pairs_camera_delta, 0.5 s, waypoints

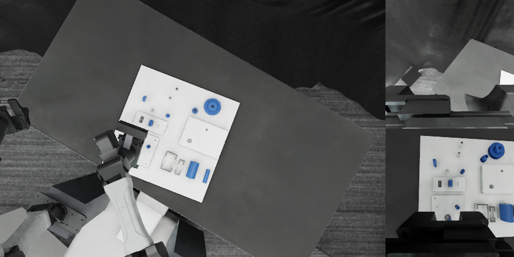R -200 89 1122, 18 -29 94, 93 35 -7, 13. L -529 -46 975, -10 -70 71, 99 -11 4, 74. Camera 1194, 0 -5 -100

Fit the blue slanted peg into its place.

R: position x=+0 y=-4 z=+4 rotation rx=+0.8 ry=-0.6 rz=+0.5 grip=-13 | L: position x=+1 y=+0 z=+0 rotation rx=-0.1 ry=+0.1 rz=+0.0
